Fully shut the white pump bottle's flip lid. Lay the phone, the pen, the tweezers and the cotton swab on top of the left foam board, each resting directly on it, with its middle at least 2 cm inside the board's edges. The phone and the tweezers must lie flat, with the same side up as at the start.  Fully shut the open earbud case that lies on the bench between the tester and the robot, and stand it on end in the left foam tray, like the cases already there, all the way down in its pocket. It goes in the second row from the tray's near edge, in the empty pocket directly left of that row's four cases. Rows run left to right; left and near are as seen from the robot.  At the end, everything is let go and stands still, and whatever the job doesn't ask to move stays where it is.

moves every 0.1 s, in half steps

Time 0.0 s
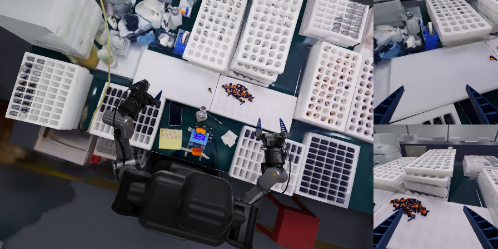C588 R609770263501526596600499500101e567764146 L457771305543556571586500448101e427764201

L516512478500512500460
L532524453502524499460
L537532442499528498460e457488450
L539532441499528498460e446480454
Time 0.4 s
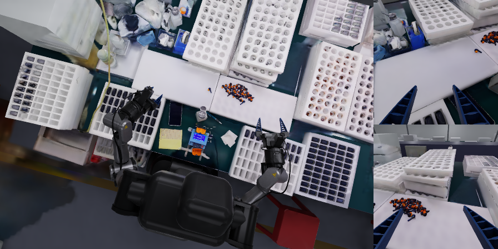C588 R609770263501526596600499500101e567764146 L464774297555555563576499435051e423763195

L539538436500530500460
L543542432499532498460
L548542429499534498472e475486466
L551542425498536496489e473484471
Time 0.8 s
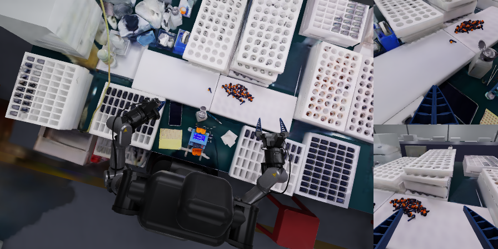C588 R609770263501526596600499500101e567764146 L474782283569553549558500418000e418761188

L549546422497536499500
L548544424499534498500
L552542423499536498500
L552542424498536496500e485492497
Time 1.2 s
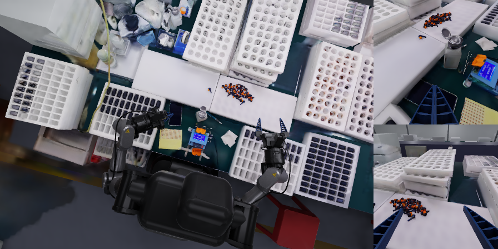C588 R609770263501526596600499500101e567764146 L484790268580552530535500406000e416759184

L551540425498536496500e482490505
L546542425497536499500
L549540426499536498500
L550536428501538497500
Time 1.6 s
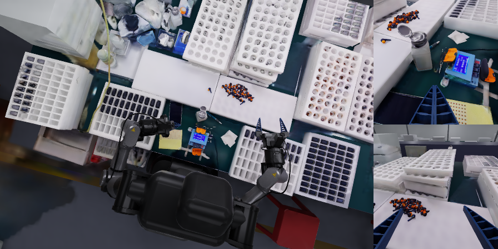C588 R609770263501526596600499500101e567764146 L494798253586551508509499400000e415759186

L550536428499536498500e494498523
L549534431499534498500e492496527
L544534433500532500500
L542532439501528497500
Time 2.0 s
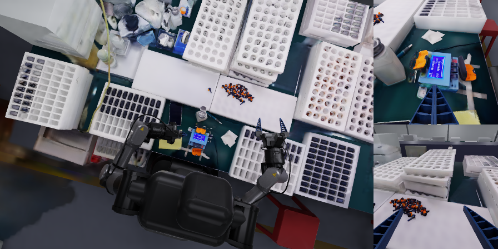C588 R609770263501526596600499500101e567764146 L502804241586550490488499401000e415759190

L539530441501526497500
L539530441499524498500e506502524
L522518465500514500500e497498520
L505506488500506500500
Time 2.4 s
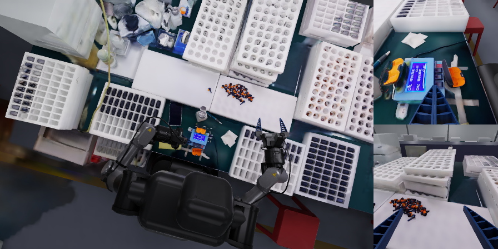C588 R609770263501526596600499500101e567764146 L509809230584549477473500404000e416760193

hold
hold
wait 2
L517508498501502502518
L534514495500502500518
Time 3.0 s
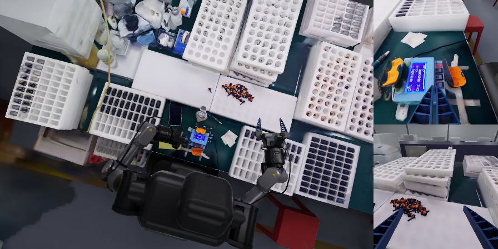C588 R609770263501526596600499500101e567764146 L511810230584549476472500404009e417760194

L545516492499502498514
L543516491
L530510475
L516504462
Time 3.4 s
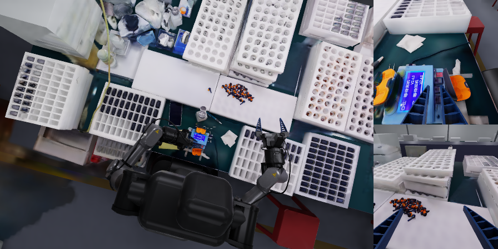C588 R609770263501526596600499500101e567764146 L518813227584549475472500404017e421762193

L507506453e488496470
L505508454
L500508470
L501510477
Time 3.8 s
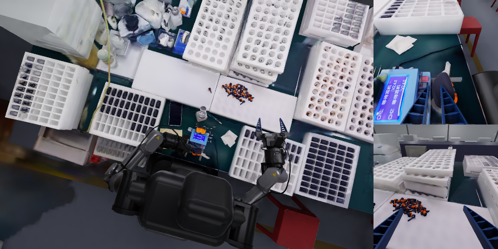C588 R609770263501526596600499500101e567764146 L518814220584549475472500404017e420762188

L502514478
L502516474
L500510484
L500512491
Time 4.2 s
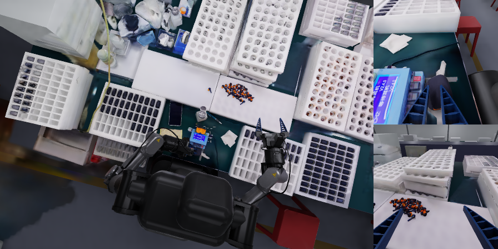C588 R609770263501526596600499500101e567764146 L518817216584549475471500404017e420762186

L502514495
L502514495
L502510495
L502510495
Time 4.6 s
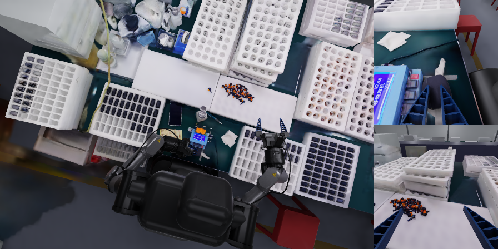C588 R609770263501526596600499500101e567764146 L518819215584549475471500404017e420762185

L502510495
L502510495
L503506496
L501504497
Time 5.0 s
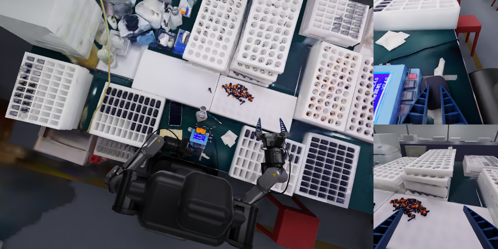C588 R609770263501526596600499500101e567764146 L519820215584549475472500404017e421762185

L501504497
L499504498
L499504498
L499504498
L499504498
L499504498
L499504498
L499504498
L499504498
L499504498
L499504498
L499504498
L497504490
L494504485
L494504480
L493504483
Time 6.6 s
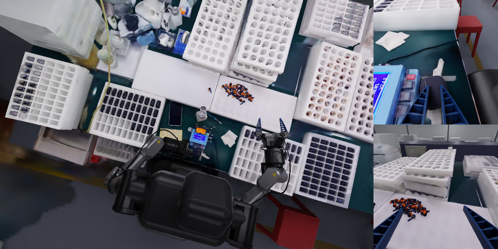C588 R609770263501526596600499500101e567764146 L519820214584548477473501404018e421762183

L493504483
L492506481
L493506479
L491506480
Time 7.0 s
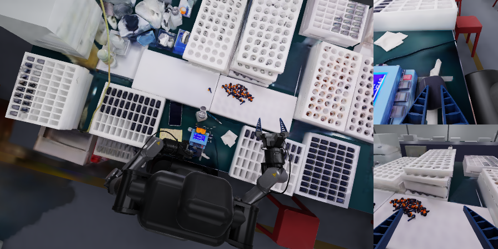C588 R609770263501526596600499500101e567764146 L518820212584548477473501404018e420761182

L491506480
L492506486
L494504489
L494504489
L494504489
L495504491
L495504491
L496504493
L496504493
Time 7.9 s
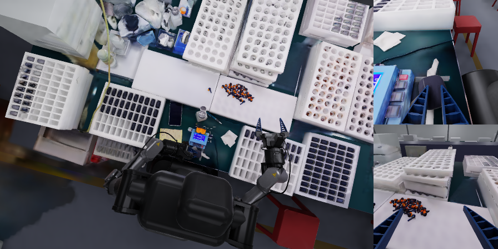C588 R609770263501526596600499500101e567764146 L518820211584548476473501404019e420761181

L496504493
L496504493
L496504493
L496504493
L496504493
L496504493
L496504493
L494494494499500503540
L493484495499498503540
L486484503500486500529
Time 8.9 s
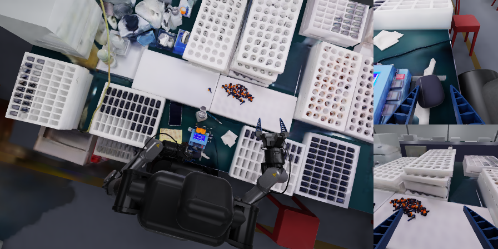C588 R609770263501526596600499500101e567764146 L517819209583550476473500404049e419760180

L480488509502476499510
L472496508500470500500
L473498510500468500500
L485508510500472500500
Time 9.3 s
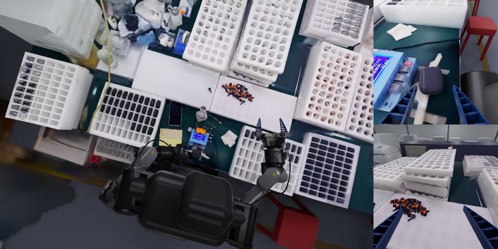C588 R609770263501526596600499500101e567764146 L512819210586550494493500400059e416755167

L498516510501476497500
L502512508501484497500
L507508505500492500500
L511506508
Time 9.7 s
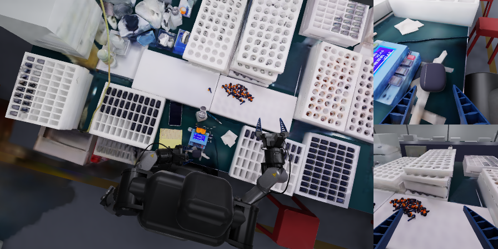C588 R609770263501526596600499500101e567764146 L512822211587550502502500400059e419754163

L513506507
L511506508
L513504507
L513504507
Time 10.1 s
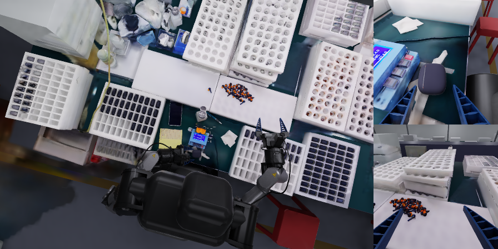C588 R609770263501526596600499500101e567764146 L514824211587550502502500400059e420755163

L511504508
L509502509
L506498508e495502512
L504496507e492502511
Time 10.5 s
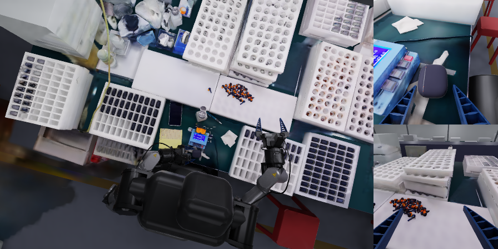C588 R609770263501526596600499500101e567764146 L515825211587550502502500400059e421756164

L503496505
L503494505
L502496508
L501496506
L501498506
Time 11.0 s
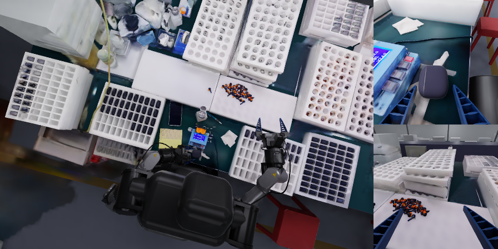C588 R609770263501526596600499500101e567764146 L515825211587550502502500400059e420756165

hold
hold
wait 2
L500500500500500500460
L500500500500500500460
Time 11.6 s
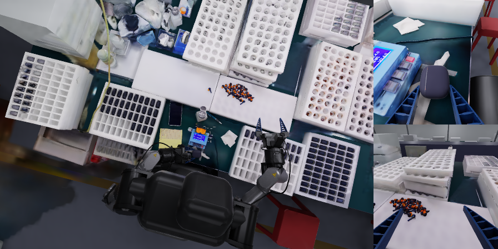C588 R609770263501526596600499500101e567764146 L515825212587550502502500400046e420756165

L500500500500500500460
L500500500500500500460
L500500500500500500460
L500500500500500500460
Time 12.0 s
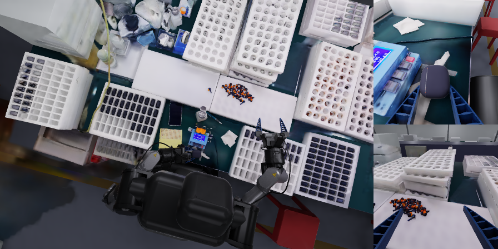C588 R609770263501526596600499500101e567764146 L515825212587550502502500400046e420756165

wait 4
L485456501500502509490
L472412503503504519490
L457412530508506528490
L449434557507506535490
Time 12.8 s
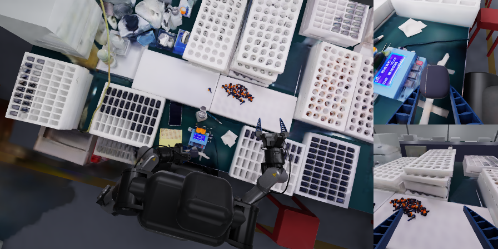C588 R609770263501526596600499500101e567764146 L509811215578563501500500400046e415753166

L453460573508506532490
L464474572509506525490
L463484567506506524490
L460484565507504526490
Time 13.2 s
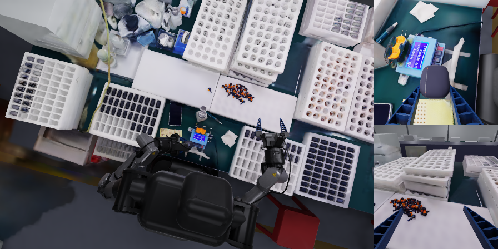C588 R609770263501526596600499500101e567764146 L500806229564577500497503400046e413757180

L454486563509504525490e466490598
L454486559506506524490e458476604
L450488551507508526490
L446486547505506527490
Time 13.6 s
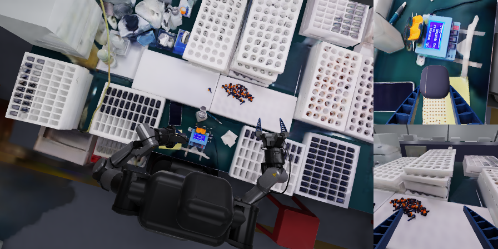C588 R609770263501526596600499500101e567764146 L491804239550587502492506400046e408753198

L443486546504504525490e470460580
L440484545506504524490e462446577
L435488539504504525490
L436486537504504525490
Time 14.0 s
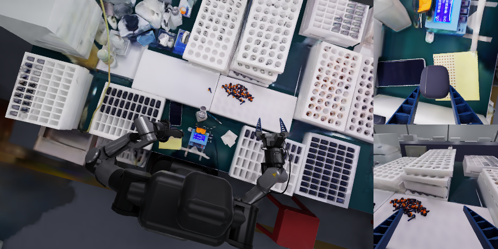C588 R609770263501526596600499500101e567764146 L478801248534594503489507401046e402745211

L460490526504502516490e476452545
L457492521502502517490e475446543
L442490522502504521490
L430486531504504525490
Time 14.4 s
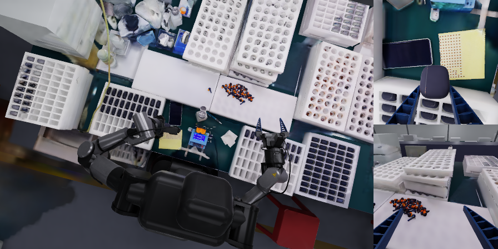C588 R609770263501526596600499500101e567764146 L468798253522597505486508401046e398735219

L456490519501504515490e483446532
L452492517502502517490e484444529
L438490520503504523490
L427488525503504526490
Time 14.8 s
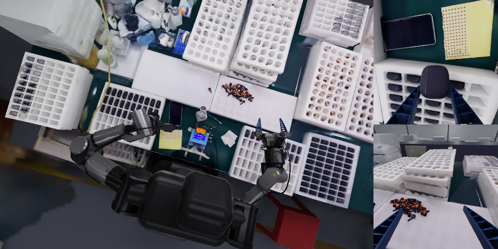C588 R609770263501526596600499500101e567764146 L457796257509599507483508402046e395725224

L456494515501502515490
L452494512502502517490e491452516
L436494512503504523490e492444518
L429492515505504527490
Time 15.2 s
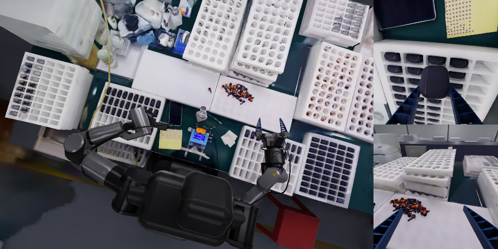C588 R609770263501526596600499500101e567764146 L446795260495599509480508402046e393716227

L428496509503504528490
L423498505502504529490
L431500503503502526490
L434506492505502527490
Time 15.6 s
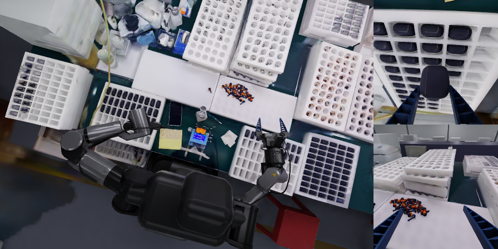C588 R609770263501526596600499500101e567764146 L433795261477597512477506403046e393709230

L435510485505504527490
L442510481502506524490
L465506489500504513490
L472504490499502512490
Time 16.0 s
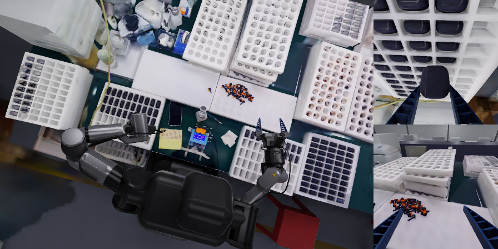C588 R609770263501526596600499500101e567764146 L423796258465593514474505404046e394704232

L472506490502502512490e509486513
L469506489502502512490
L475504491501502511490
L480504492500502509490
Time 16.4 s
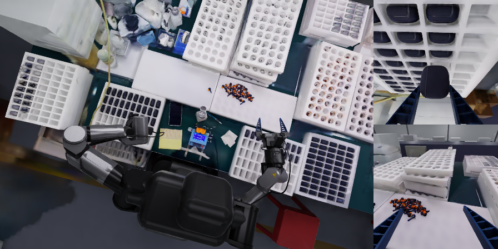C588 R609770263501526596600499500101e567764146 L419798257459590515473504404046e395703233

L484502495499502507490
L488502495501502506490
L486502496501502506490
L488504495
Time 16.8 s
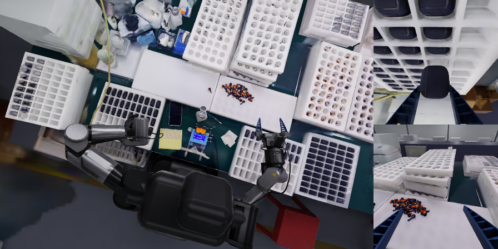C588 R609770263501526596600499500101e567764146 L416798256455588516472503404046e396701235

L488502495500500504490
L488502495e508492511
L492500498
L496500500
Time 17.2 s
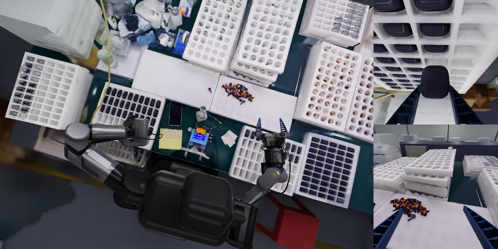C588 R609770263501526596600499500101e567764146 L415798255454587516472503404046e397700236

hold
hold
L495512498
L491522496499498503490
L490532494
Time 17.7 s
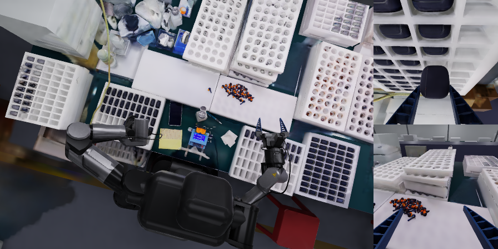C588 R609770263501526596600499500101e567764146 L414801255453587516472503404046e397702236

L495534496
L495532496e515508515
L495520496e513496516
L498514501
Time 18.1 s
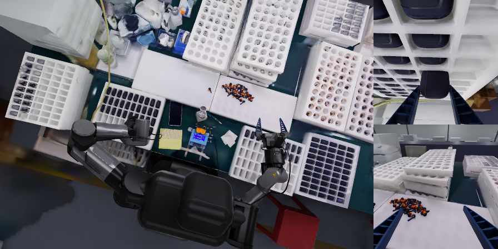C588 R609770263501526596600499500101e567764146 L413806254453587515473502404046e399704238

L501514502
L500516500
L499514498
L498514496
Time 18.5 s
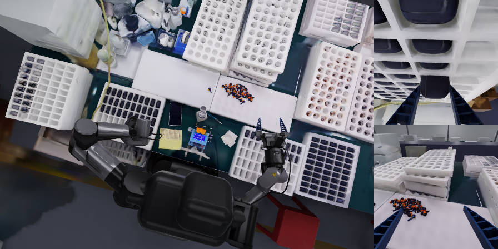C588 R609770263501526596600499500101e567764146 L413809255453587516473503404046e400705239

L498514496e510500510
L500514496e510498510
L500510500
L500506500
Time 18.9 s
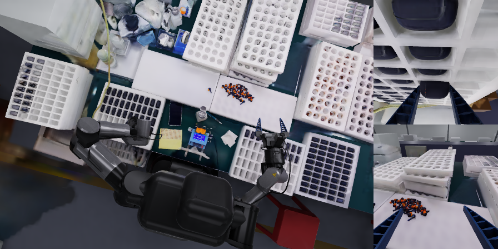C588 R609770263501526596600499500101e567764146 L413811255453587515473502404046e402706241

hold
hold
hold
L500500500500500500540
L500500500500500500540
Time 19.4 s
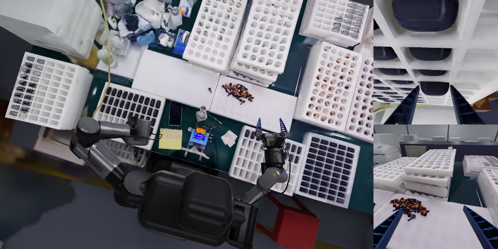C588 R609770263501526596600499500101e567764146 L413811255453587516473502404059e402706241

L500500500500500500540
L500500500500500500526
L500500500500500500511
hold
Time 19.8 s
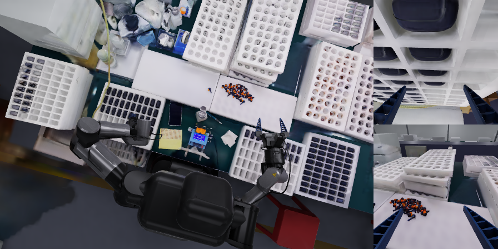C588 R609770263501526596600499500101e567764146 L413811255453587516473502404094e402705241

hold
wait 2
L510472506
L520444512500504500500
L552448529501516497500
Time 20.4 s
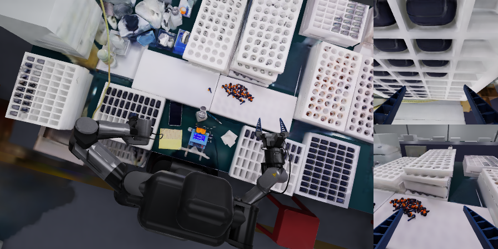C588 R609770263501526596600499500101e567764146 L416805256453587516470502405094e403703242

L578468535498526496500
L597486537496534497500
L601494537496538497500e568504550
L604500533496538497500e572500550
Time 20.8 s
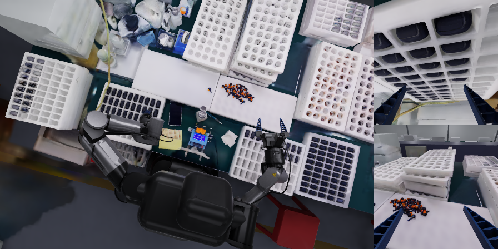C588 R609770263501526596600499500101e567764146 L435803262460588524449500414094e412704249

L599500533496538497500
L600502526495538498500
L602502520496536497500
L605500514496536497500e578496531
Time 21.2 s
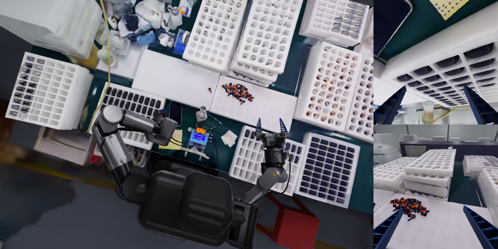C588 R609770263501526596600499500101e567764146 L456803266469590530428498431094e426706256

L603498511496538497500e580488527
L595500508496538497500
L586504504496538497500
L572510502495538498500
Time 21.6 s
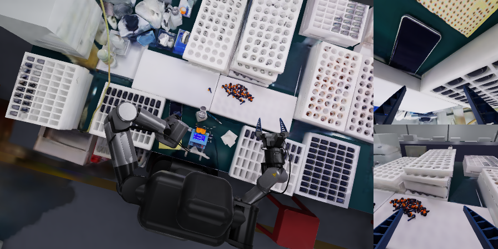C588 R609770263501526596600499500101e567764146 L475804267480592534412498453094e438705259

L560514506496536497500
L541520510496536497500
L532526508495536498500e503504501
L518528508496536500500
